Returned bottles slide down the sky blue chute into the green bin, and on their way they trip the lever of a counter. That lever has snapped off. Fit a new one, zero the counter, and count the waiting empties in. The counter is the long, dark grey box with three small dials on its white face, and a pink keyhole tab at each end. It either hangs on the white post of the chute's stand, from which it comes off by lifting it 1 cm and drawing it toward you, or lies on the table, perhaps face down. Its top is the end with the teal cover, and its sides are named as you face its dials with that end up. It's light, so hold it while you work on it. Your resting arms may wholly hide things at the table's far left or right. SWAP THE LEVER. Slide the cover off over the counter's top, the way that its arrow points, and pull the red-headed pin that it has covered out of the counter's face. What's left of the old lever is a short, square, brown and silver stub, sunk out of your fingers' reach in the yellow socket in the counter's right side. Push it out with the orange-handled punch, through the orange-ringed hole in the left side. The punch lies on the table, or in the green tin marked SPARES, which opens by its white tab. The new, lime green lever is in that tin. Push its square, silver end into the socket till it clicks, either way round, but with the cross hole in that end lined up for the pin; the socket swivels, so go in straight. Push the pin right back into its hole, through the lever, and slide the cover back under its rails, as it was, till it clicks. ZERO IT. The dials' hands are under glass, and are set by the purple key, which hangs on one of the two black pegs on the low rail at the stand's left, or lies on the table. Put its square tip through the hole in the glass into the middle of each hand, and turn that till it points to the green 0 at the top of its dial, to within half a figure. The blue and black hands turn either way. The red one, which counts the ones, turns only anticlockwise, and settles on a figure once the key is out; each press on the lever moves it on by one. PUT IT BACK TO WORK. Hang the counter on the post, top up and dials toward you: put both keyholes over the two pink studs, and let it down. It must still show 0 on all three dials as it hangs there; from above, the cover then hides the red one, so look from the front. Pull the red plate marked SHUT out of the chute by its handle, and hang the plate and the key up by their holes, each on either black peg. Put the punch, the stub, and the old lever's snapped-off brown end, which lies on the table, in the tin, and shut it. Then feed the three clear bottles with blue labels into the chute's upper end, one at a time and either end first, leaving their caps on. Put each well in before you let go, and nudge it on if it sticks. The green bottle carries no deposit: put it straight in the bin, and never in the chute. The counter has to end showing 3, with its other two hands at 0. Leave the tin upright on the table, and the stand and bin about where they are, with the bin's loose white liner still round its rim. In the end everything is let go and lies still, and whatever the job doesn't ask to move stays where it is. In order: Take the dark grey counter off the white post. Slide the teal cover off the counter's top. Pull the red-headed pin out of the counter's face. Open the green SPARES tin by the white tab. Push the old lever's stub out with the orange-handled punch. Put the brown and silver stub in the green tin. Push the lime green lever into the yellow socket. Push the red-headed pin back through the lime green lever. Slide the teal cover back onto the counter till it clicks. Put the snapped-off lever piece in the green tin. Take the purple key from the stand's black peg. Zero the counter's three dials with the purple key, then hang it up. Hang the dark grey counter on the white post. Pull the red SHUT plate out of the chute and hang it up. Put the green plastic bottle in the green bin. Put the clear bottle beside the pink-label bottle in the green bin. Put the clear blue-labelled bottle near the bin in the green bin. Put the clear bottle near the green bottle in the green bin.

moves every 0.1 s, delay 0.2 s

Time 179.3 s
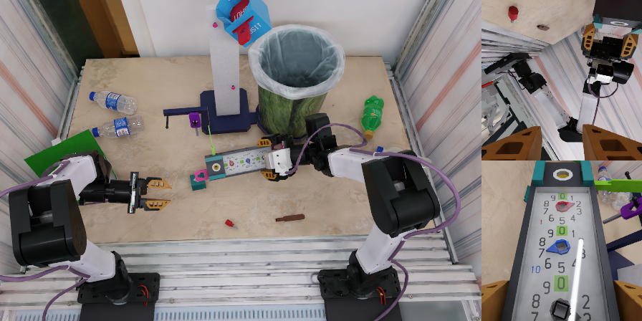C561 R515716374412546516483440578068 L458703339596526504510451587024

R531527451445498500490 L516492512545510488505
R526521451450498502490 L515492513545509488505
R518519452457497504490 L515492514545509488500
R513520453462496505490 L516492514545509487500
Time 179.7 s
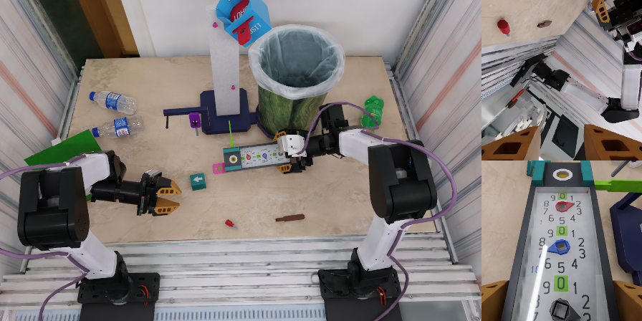C561 R527720379418556512489464593068 L464707337597523494522424561027

R506527450466495506490 L516493515544510486500
R501533448468494507490 L517493516543510486500
R496536444470493508490 L516492518544511486500
R493537443471492509490 L517491519545511486500
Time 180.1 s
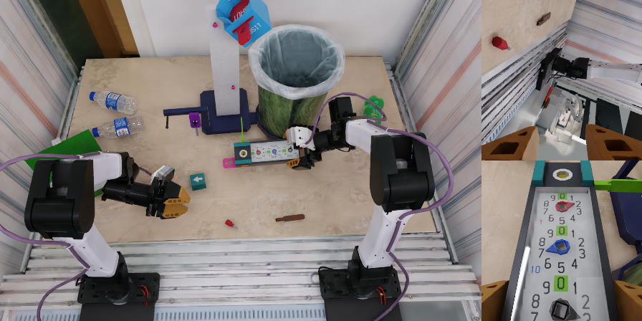C561 R534723383420559511494474596068 L469711335596522484526407527029

R492535443473492509490 L517493519544511485500
R493534443474492509490 L517496517543512486500
R493532441474492509490 L516498517542513486500
R493531440474492509490 L516499517543514486500
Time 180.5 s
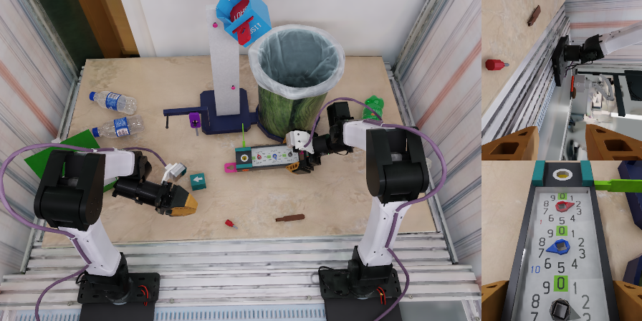C561 R534730383420560508494478597068 L473714334594522474520403489029

R493527439474492509490 L516500517543514486500
R494526438474493508490 L516501515542514486500
R494525437473493507490 L515502516541515486500
R495524437473493506490 L515503517541515485500
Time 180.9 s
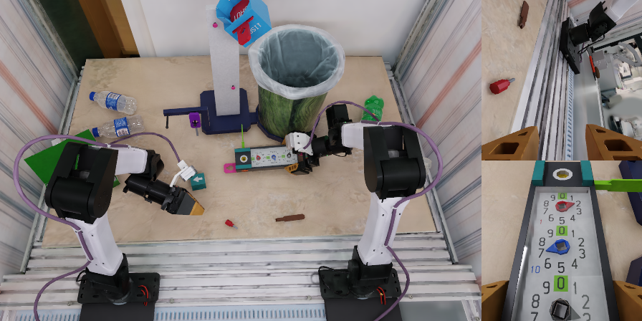C561 R533732384419558509494477597068 L477718333590526465507412453029

R495523437472493506490 L515503518540516485500
R495523437472493506490 L515503518539516485500
R496521440472493505490 L515504518539517485500
R497515447475494504490 L515504519538517485500
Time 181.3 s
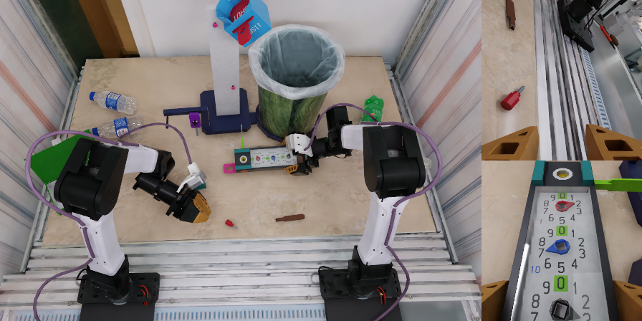C561 R533734383418556508494477597068 L480723332584533457489433427029

R499510454478495501490 L515505519538518485500
R500511455476496500490 L515505520538518484500
R500511456475498499490 L514504521535517485500
R501511457474499499490 L514504521532516486500
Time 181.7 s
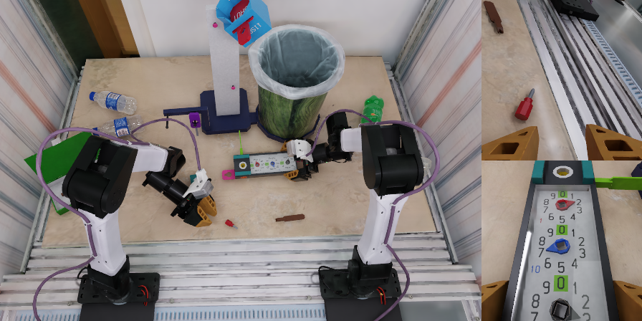C561 R532735380415553505491477597068 L483728332577542452467462414029

R501512457473499498490 L513501521526511488500
R501512458473499498490 L513498520520508490500
R501512459473499498490 L511493519513503491500
R501512459473500498490 L511490518508501492500
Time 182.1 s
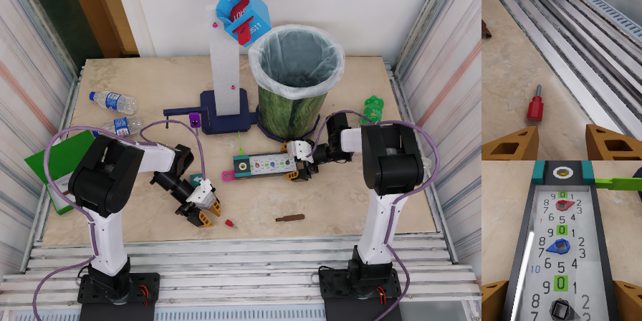C561 R532735380415552504490475596068 L484733333570551450449488415029

R501512459473500497490 L511488518505499492500
R501511459473500497490 L511487517504498492500
R501511459473500497490 L511486516503497492500
R501511459473500497490 L511486516502497492500
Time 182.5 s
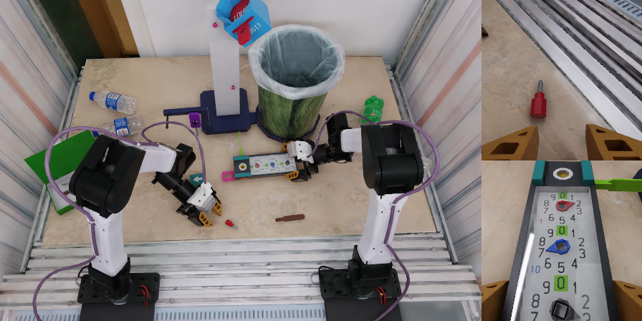C561 R532735379414551504490475596068 L484734334569554451445494417029

R501511459473500497490 L510486513501497493500
R501511459473500497490 L508488509500497493500
R501511459473500497490 L505491504498498495500
R501512459473500497490 L503494502498498497500
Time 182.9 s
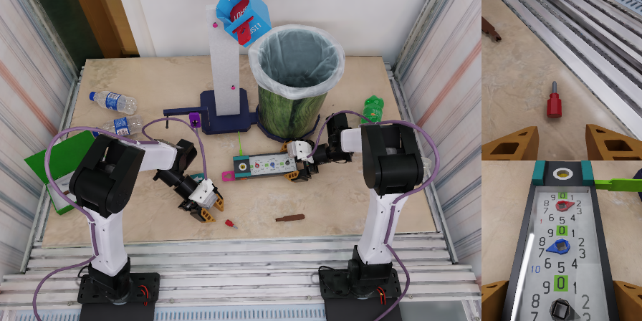C561 R532735379414551504490475596068 L486733337570554453445499416029

R501512459473500497490 L502496501
R501511459473500497490
R501511459473500497490
R501512459473500497490
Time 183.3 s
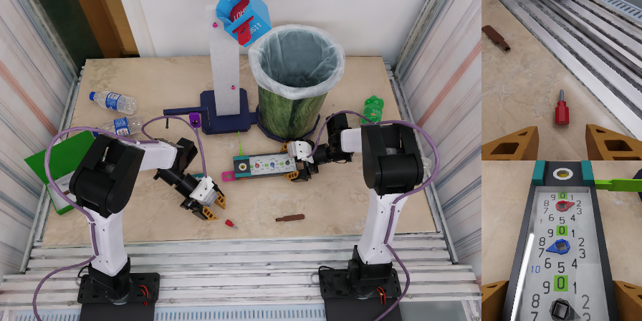C561 R532735379414551504490475596068 L487731338573550454446501416029

R501511460473500497490
R501511460473500497490
R501511460473500497490
R500500500500500500490 L500500500500500500500
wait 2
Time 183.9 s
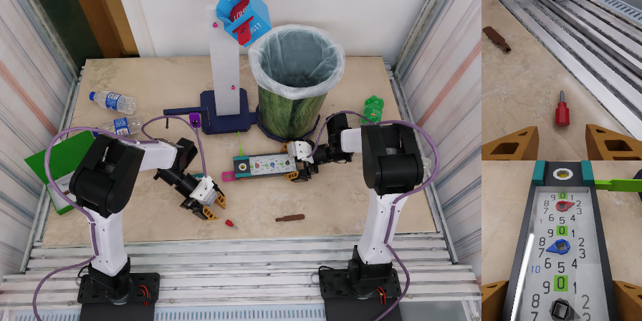C561 R532735379414551504490475596068 L487731338573550454446500416029

R500501498
R500501498497500499490
R501501497497500498490
R501501497497500498490
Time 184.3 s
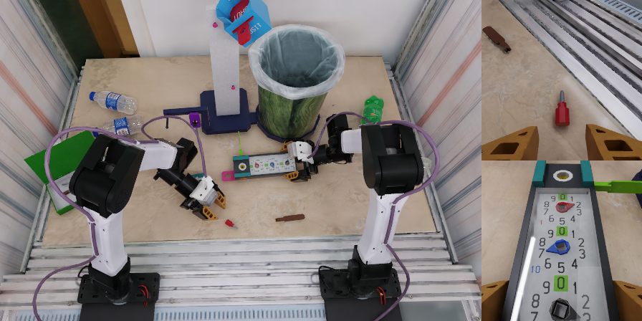C561 R532735379413550504490474596068 L487731338573550454446500416029

R501501497497500498490
R501501497497500498490
R501501497497500498490
R501501497496500498490
R501501497496500498490
R501501497496500498490
R501501497496500498490
R501501497496500498490
R501501497497500498490
R501501498497500498490
R501501498497500498490
R501501498497500498490
R501500498
R501500498
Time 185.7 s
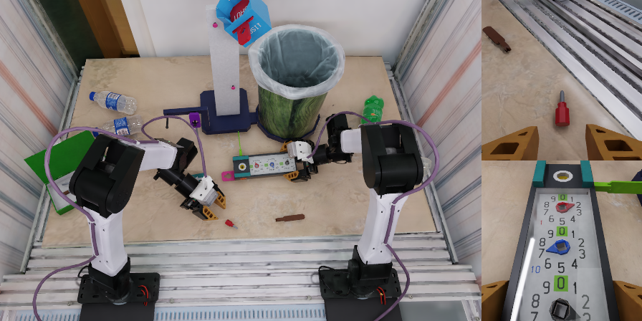C561 R532735379414550504490475596068 L487731338573550454446500416029

R501500498
R501500499
R500500500500500500490
hold
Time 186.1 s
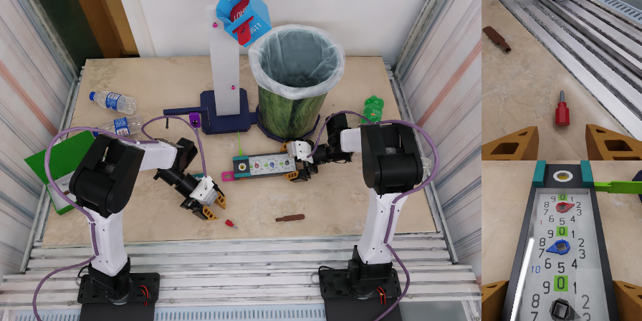C561 R532735379414550503490476596068 L487731338573550454446500416029

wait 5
R500494500
R500489500
R500488494496500500490
R500487488492500499490
R501487484490500499490
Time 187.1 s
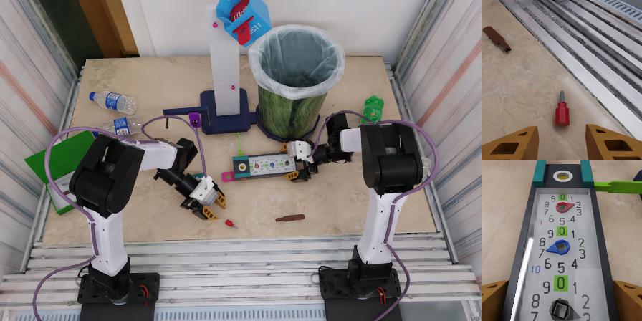C561 R532735379414551503489477597068 L487731338573550454446500416029

R500487482489500499490
R500486482489500500490
R499485482489500500490
R499486484491499500490
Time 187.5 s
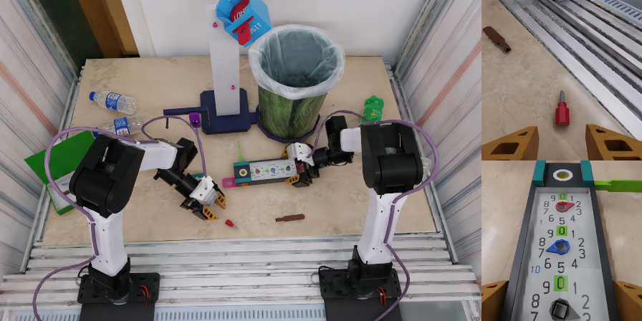C561 R533736374415553497489488599068 L487731338573550454446500416029

R498487487492500501490
R497490492496500502490
R497493496
R496496498
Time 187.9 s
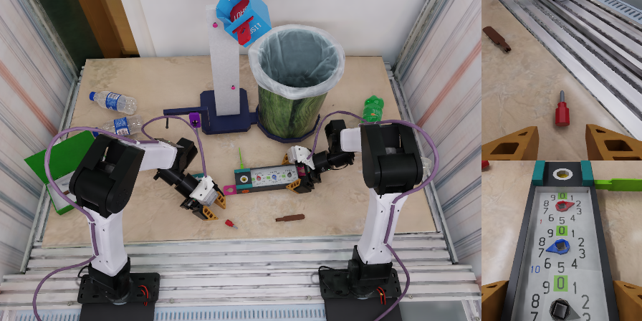C561 R533737370416554491489499599068 L487731338573550454446500416029

R496496498
R496499498
R496502498
R496505498
R496504498
R497503498
R497503498
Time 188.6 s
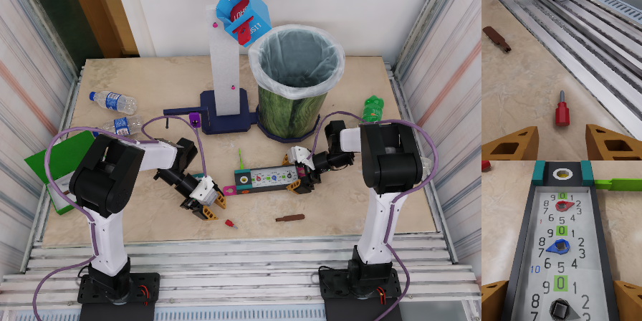C561 R533737369416554490489500599068 L487731338573550454446500416029

R497503498
R497503498
R497503498
R497503498
R497503498
R497503498
R497503498
R498503498
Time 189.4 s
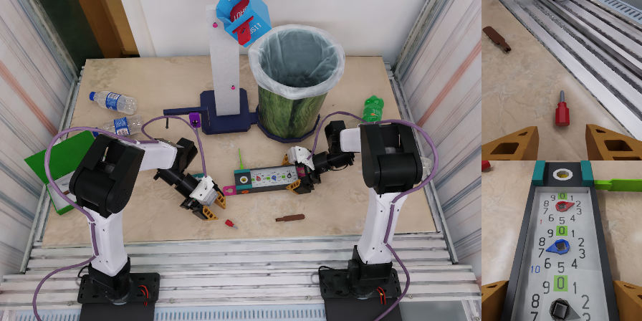C561 R533737369416553491489500599068 L487731338573550454446500416029

R498503498
R497503498
R497503498 L502502498501500501500
R498503498 L503504497503500502500
R498503498 L504505496504500502500
R497503498 L504506495505500503500
R497503498 L504506494506500503500
R498503498 L503503497506500503500
R498503498 L501501499506500502500
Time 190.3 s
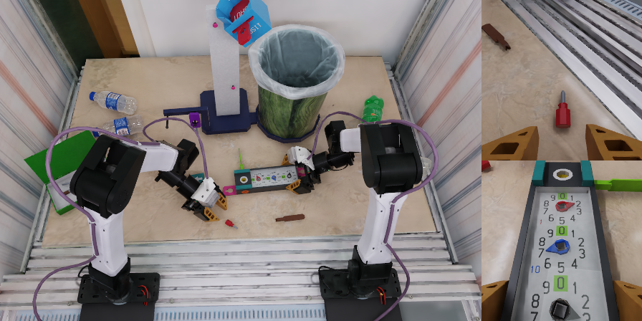C561 R533737369416553491489500599068 L489733337573551454447500415029

R498503498 L500501500505500502500
R497503498 L499501499504500502500
R497503498 L499500498504500502500
R498503498 L499500498504501502500
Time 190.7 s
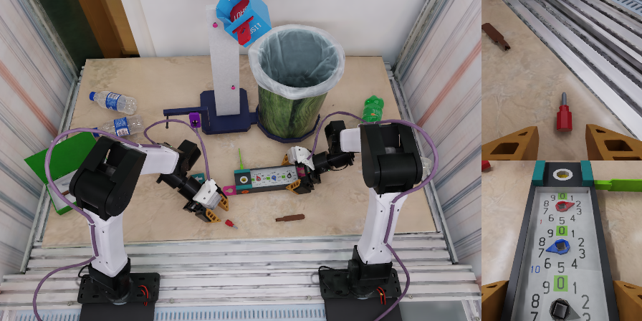C561 R533737369416553491489500599068 L489733337573552455447502415029

R498503498 L499500499504501502500
R498503498
R498503498
R497503498
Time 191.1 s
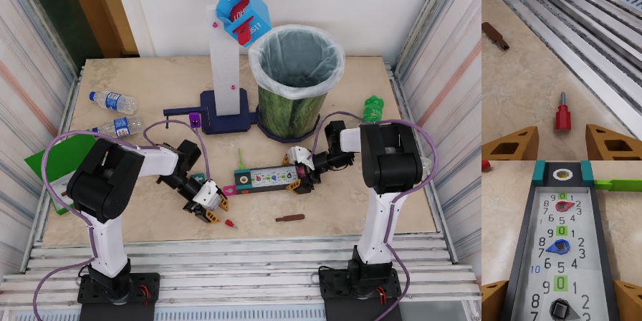C561 R533737369416553491489500599068 L489733337572554457447504415029

R497503498
R497503498
R498503498
R498503498 L504503499
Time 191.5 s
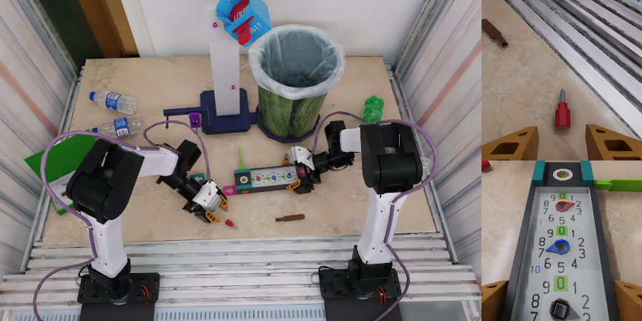C561 R533737369416553491489500599068 L489733337572555457447504416029

R498503498 L507508498500501498500
R498503498 L509511497
R497503498 L510514497500501498500
R497503498 L507513498
R498503498 L506514497
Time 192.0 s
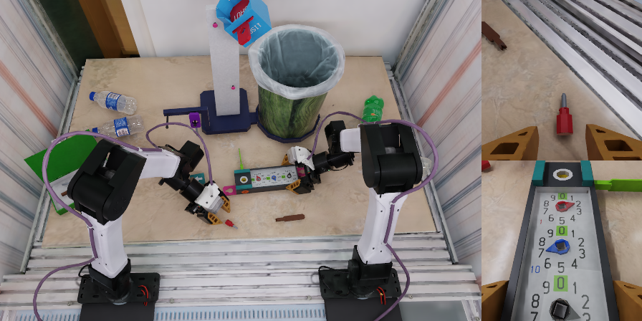C561 R533737369416553491489500599068 L491734336572555457445506416029

R498503498 L505515497496499499500
R497503498 L505516495495500500500
R498503498 L504515495495500500500
R498503498 L504513494495500500500
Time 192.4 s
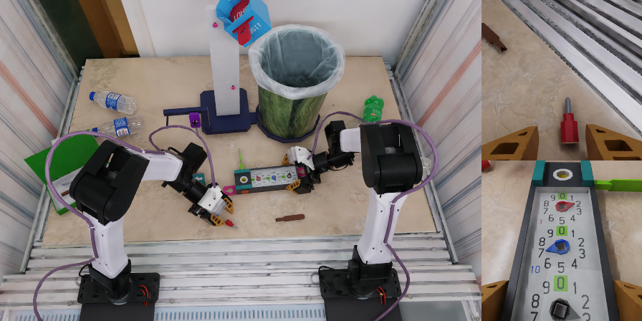C561 R533737369416553491489500599068 L493736336572556458445509417029

R497503498 L504513494495499500500
R497503498 L503514493494499501500
R498503498 L502513494494499501500
R498503498 L501511496495499500500
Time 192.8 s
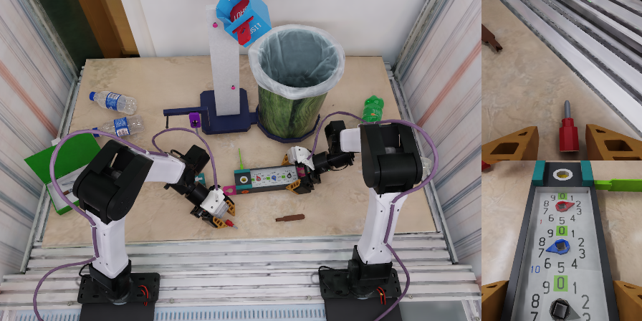C561 R533737369416553491489500599068 L494738335572556458445508417029

R498503498 L500509497495500500500
R497503498 L500509496495500500500
R498503498 L500508496495500500500
R498503498 L500508497496500500500
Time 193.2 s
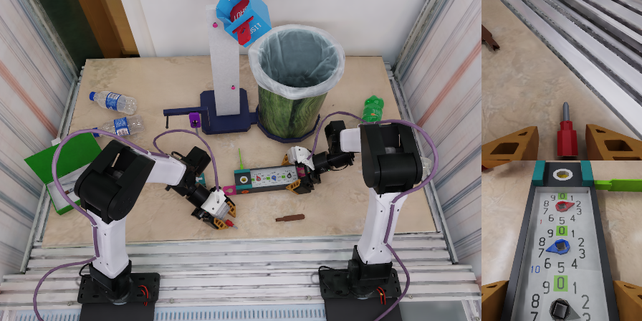C561 R533737369416553491489500599068 L494738334572556458445507417029

R498503498 L501506497496500499500
R497503498 L502502499
R497503498
R498503498
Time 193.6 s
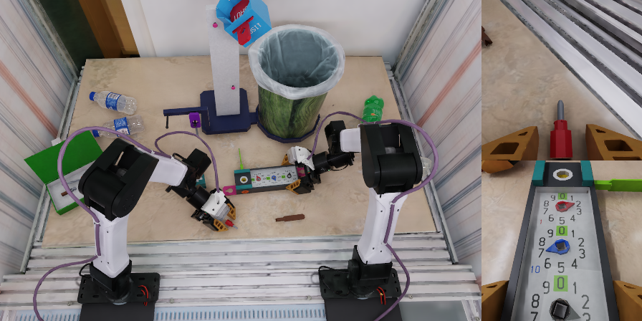C561 R533737369416553491489500599068 L494740333571554456445504416029

R498503498
R498503498
R498503498
R498503498
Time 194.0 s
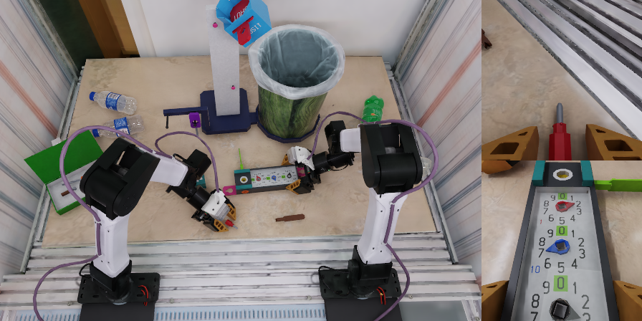C561 R533737369416553491489500599068 L494740333572553455445503416029

R498503498
R498503498
R498503498
R498503498 L500500502501500501495
R497503498 L500500502501500501495
R497503498 L499500502501500501490
R498503498 L499500501501500501490
R498503498 L499500500501500501490
R498503498 L499500500501500501492
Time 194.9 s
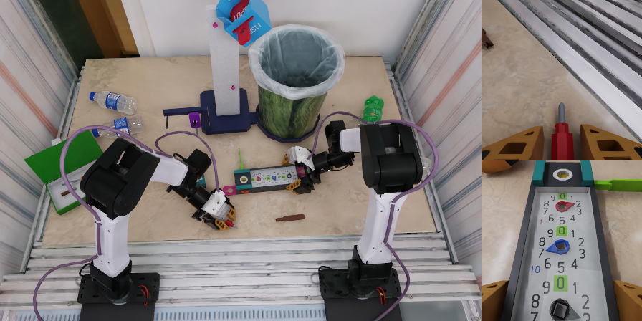C561 R533737369416553491489500599068 L494740333572553455445504416019

R497503498 L499500500501500501493
R498503498 L499500500501500501495
R498503498 L499500500501500501495
R497503498 L499500500501500501505
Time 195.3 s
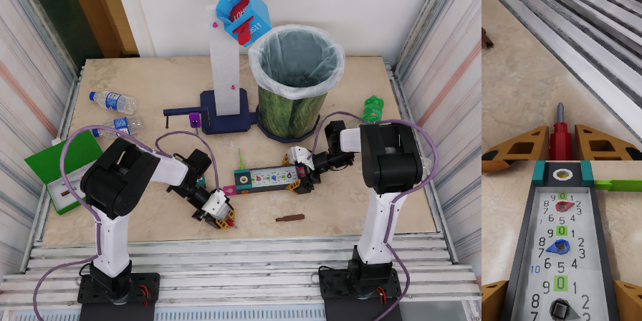C561 R533737369416553491489500599068 L494740333572553455445504416014

R497503498
R498503498
R498503498
R497503498
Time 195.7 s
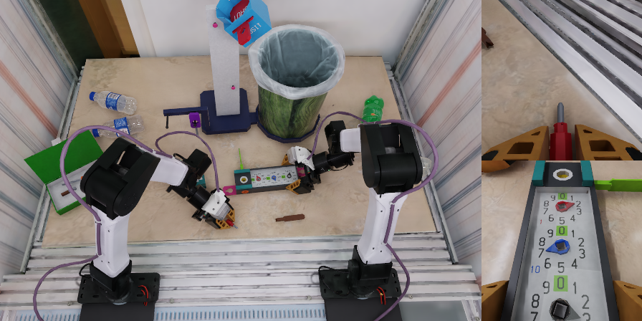C561 R533737369416553491489500599068 L494740333572553455445504416014

R498503498
R498503498
R497503498
R497503498
R498503498
R498503498
R497503498
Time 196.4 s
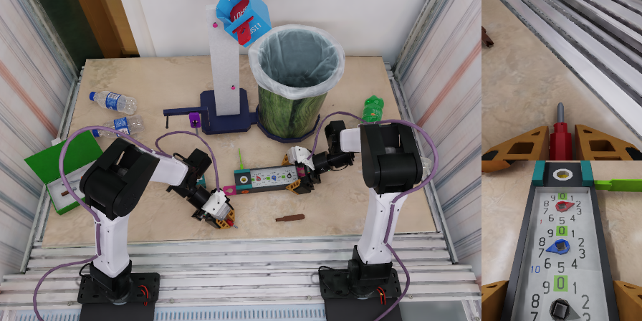C561 R533737369416553491489500599068 L494740333572554456445504416014

R498503498
R498503498 L498489498499500502500
R497503498 L497479497499501504500
R498503498 L499477502507504510500
R498503498 L504476507513506513500
R498503498 L510475514520509516500
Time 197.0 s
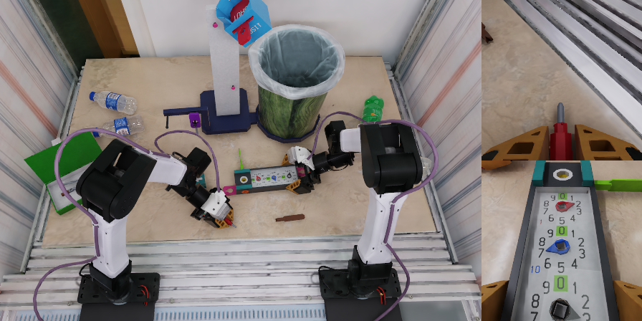C561 R533737369416553491489500599068 L493739334569559458445504417014

R498503498 L510475517524510519500
R498503498 L509475521526510521500
R498503498 L506475523528509523500
R497503498 L503476525528508524500
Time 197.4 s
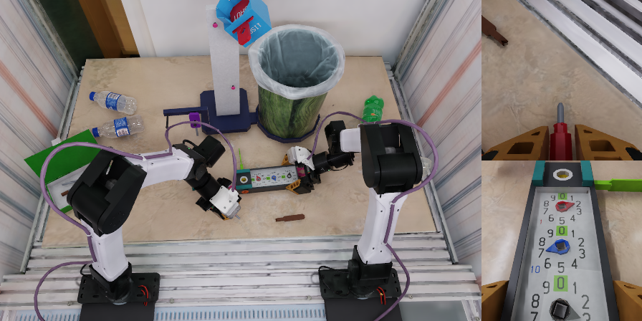C561 R533737369416553491489500599068 L497733339554578469436514425014

R498503498 L500477526529507524500
R498503498 L498479529529506525500
R497503498 L497481530529506526500
R498503498 L497485532529505527500
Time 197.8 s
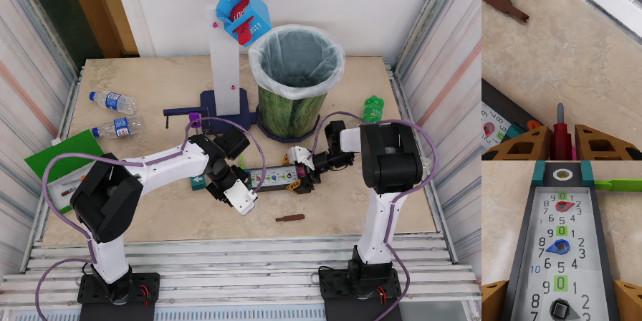C561 R533737369416553491489500599068 L501726348532595493426520436014

R498503498 L496493532527505530500
R498503498 L494503531525505532500
R498503498 L493507530525505534500
R498503498 L494508526522505532500
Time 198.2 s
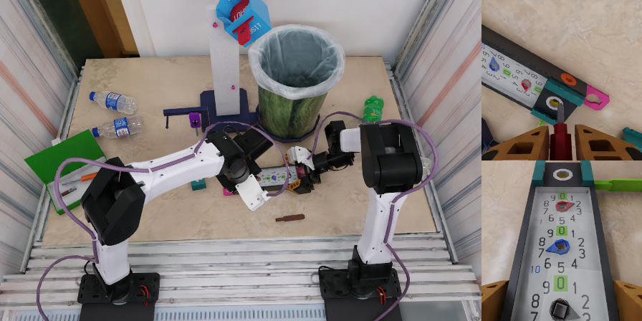C561 R533737369416553491489500599068 L503719357510597523419521445014

R498503498 L496509523519505529500
R498503498 L498512516513505523500
R498503498 L499516511508505519500
R498503498 L499517506504504514500
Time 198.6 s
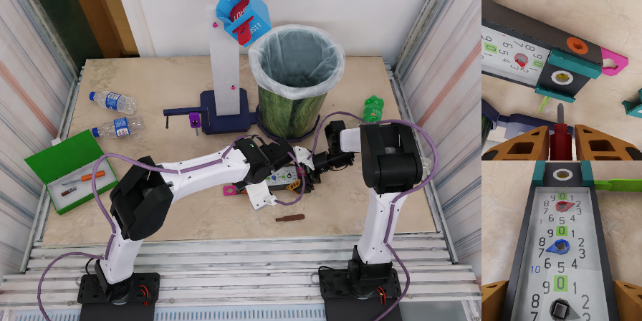C561 R533737369416553491489500599068 L503721364485589544413510452014

R498503498 L500519504501503510500
R498503498 L500515502500503507500
R497503498 L501511501499503505500
R498503498 L502509500499503504500
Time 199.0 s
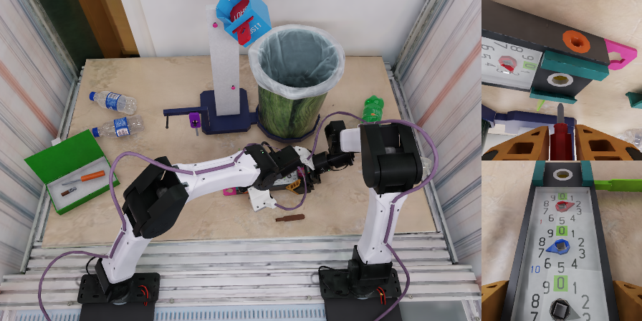C561 R533737369416553491489500599068 L503725366477584550412503454014

R498503498 L502510500498503503500
R498503498 L502510499498502503500
R498503498 L502510499498502503500
R498503498 L502510499498502503500
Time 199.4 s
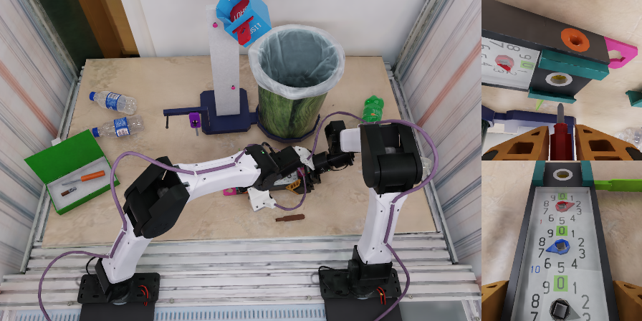C561 R533737369416553491489500599068 L502725366476583550411502454014

R498503498 L502507500499502502500
R498503498 L503501501
R498503498 L503498501
R498503498 L503497501
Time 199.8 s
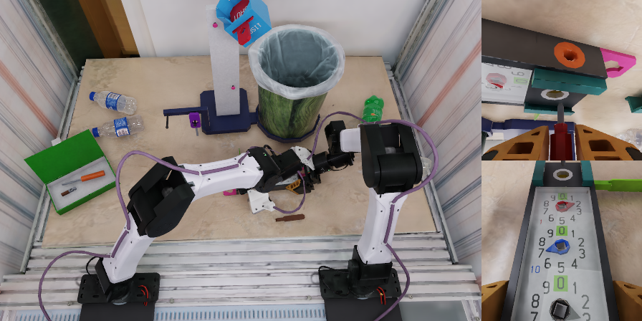C561 R533737369416553491489500599068 L502728366474583549411498455014

R497503498 L502498501
R498503498 L502498501
R498503498 L501499501
R498503498 L501499501
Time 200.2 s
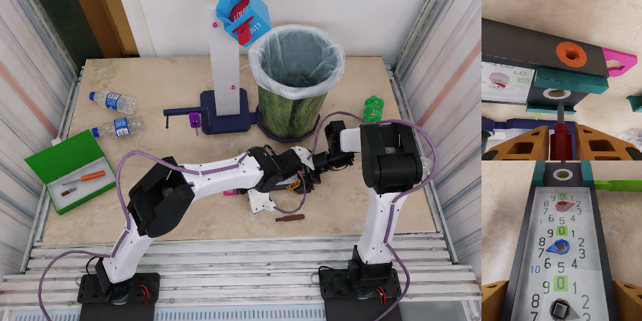C561 R533737369416553491489500599068 L502728366474583549410498456014

R498503498
R498503498
R498503498 L501501501
R498503498 L501503501
R498503498 L501505501
R498503498 L500507500
R498503498 L499509500
R498503498 L498511499500499500500
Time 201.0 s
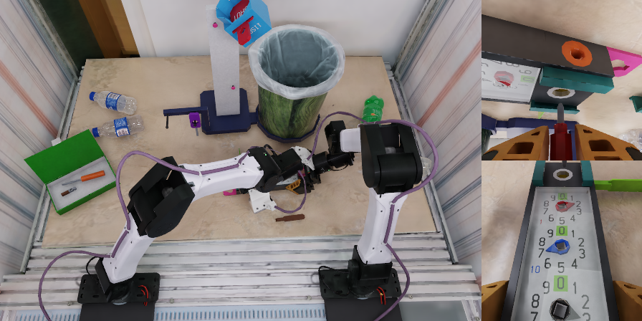C561 R533737369416553491489500599068 L503728366475583550410500456014

R498503498 L497512499
R498503498 L496513498
R498503498 L494514497
R498503498 L493514496499499503500
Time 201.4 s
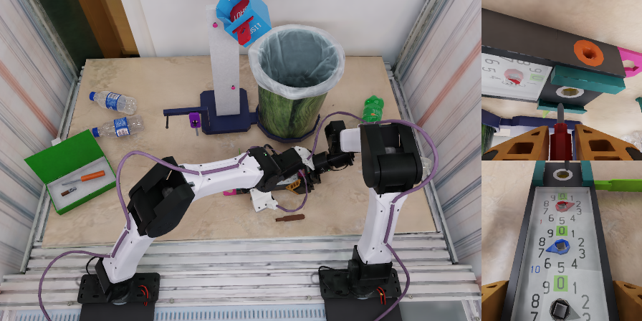C561 R533737369416553491489500599068 L505728367477583551410503456014

R498503498 L492514496498499503500
R498503498 L492515496498499503500
R498503498 L492515495498499503500
R498503498 L492516495498499503500
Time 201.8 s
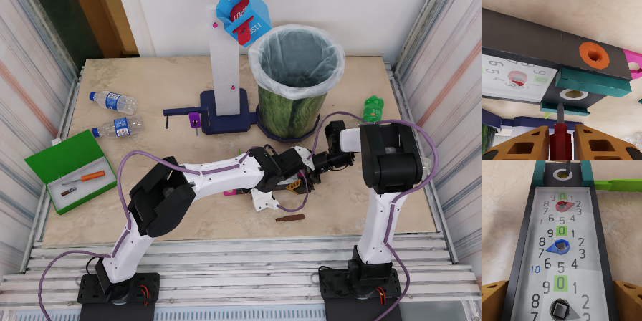C561 R533737369416553491489500599068 L505728367478583551410503456014

R498503498 L491515495498499503500
R497503498 L491514495498499503500
R498503498 L491513495498499503500
R498503498 L492512495498499503500
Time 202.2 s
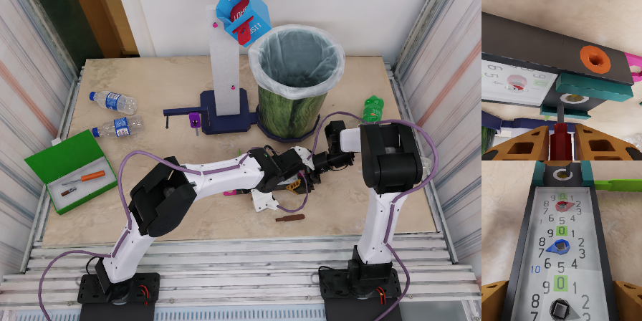C561 R533737369416553491489500599068 L505729367478583551410503456014

R498503498 L492512495498499503500
R498503498 L493510496498499503500
R498503498 L493509496498499502500
R498503498 L494509496498499502500
